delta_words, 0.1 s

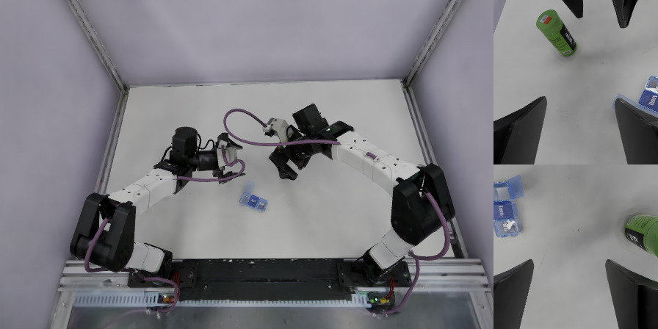R 86 833 472, -53 81 24, 49 6 87, 80. L -53 806 474, 93 30 23, 11 35 -93, 76. Camera 955, -4 87 49, 100 4 0

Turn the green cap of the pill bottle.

R right 6 up 27 away 42 tipaway 3 ccw 1 tipright 1 open 1 L right 2 up 14 away 5 tipaway 3 ccw 4 tipright 2 close 1
